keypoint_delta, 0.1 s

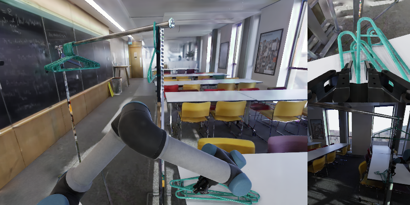R 210 673 639, -54 81 23, 30 -6 95, 23. Camera 723, -1 28 96, 100 3 0

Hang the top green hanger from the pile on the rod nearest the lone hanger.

R500507500501499504499500496
